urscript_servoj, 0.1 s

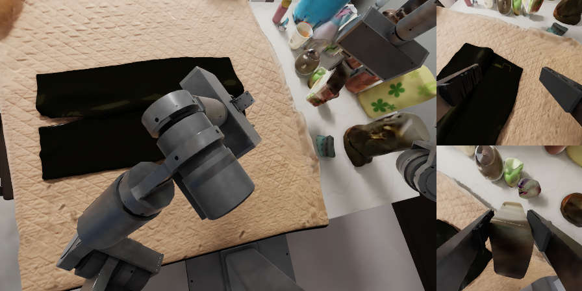R joints 156 -106 -56 -63 -56 108 34, 606 -270 199, 11 -11 -99, -71 -70 0, 45. L joints 43 90 -53 -92 -31 96 0, 506 72 211, 25 -55 -80, -90 -43 1, 81. Camera 356 238 646, 17 -22 -96, -18 -97 19
servoj([2.7212, -1.8545, -0.9741, -1.1009, -0.9745, 1.8778, 0.5971]) # right
rq_move(136) # right
servoj([0.7450, 1.5653, -0.9205, -1.5976, -0.5353, 1.6811, -0.0029]) # left
rq_move(41) # left

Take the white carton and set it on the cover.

servoj([2.6888, -1.9242, -0.9664, -1.1625, -0.9830, 1.8789, 0.7644]) # right
rq_move(166) # right
servoj([0.7506, 1.6373, -0.8794, -1.4965, -0.4926, 1.5295, 0.0111]) # left
rq_move(42) # left
